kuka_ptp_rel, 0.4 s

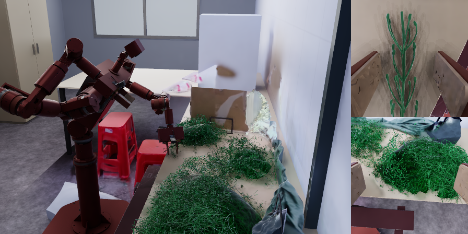R joints 142 24 -37 -116 116 96 43, 255 -484 454, 76 -1 -65, 1 -100 3, 74. L joints -11 102 -7 -79 -57 76 -20, 384 -52 24, 14 -34 -93, -93 -37 0, 43. Camera 575 -1712 846, -10 93 -34, 99 11 0

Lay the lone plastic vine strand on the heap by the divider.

L: PTP_REL {A1 -0.31, A2 -0.45, A3 0.73, A4 -0.29, A5 -0.71, A6 -0.91, A7 0.49}
L: GRIP(0.0)
